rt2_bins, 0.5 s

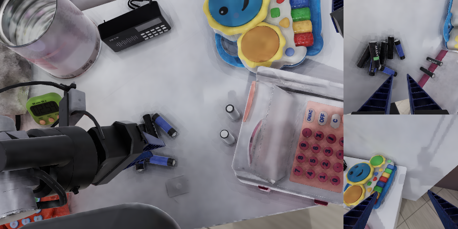R 436 -326 152, 78 20 -59, 25 -97 0, 103. L 296 43 55, 21 -40 -89, 27 -85 45, 30. Camera 93 -200 835, 30 24 -92, -16 -94 -30

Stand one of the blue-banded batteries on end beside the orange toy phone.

0 128 128 128 128 128 128 0 127 133 125 144 153 168 180
